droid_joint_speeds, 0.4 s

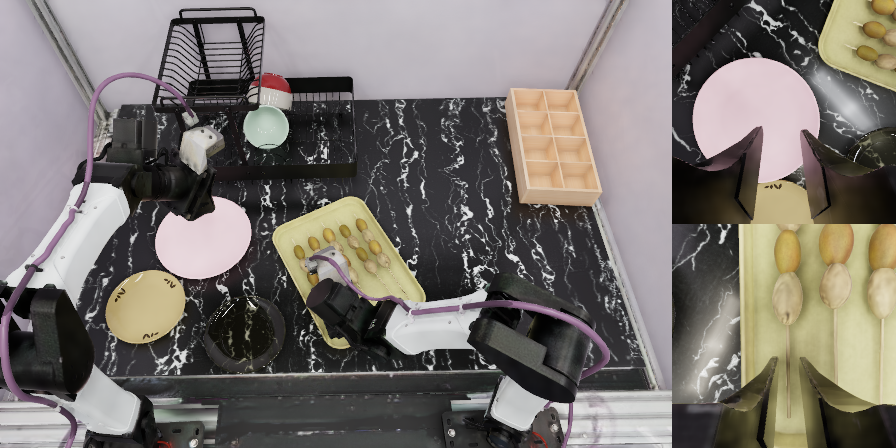R joints 59 95 39 8 24 24, 229 -23 30, 66 31 -69, 44 -90 1, 17. L joints -7 93 77 -37 25 29, 392 204 181, 50 -48 -72, -70 -72 0, 30. Camera -151 -25 956, 53 -1 -85, -4 -100 -1

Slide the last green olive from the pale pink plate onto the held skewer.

[0.02, 0.00, -0.02, 0.00, 0.01, 0.02, 0.80, 0.00, 0.00, 0.00, 0.01, 0.00, 0.00, 0.65]
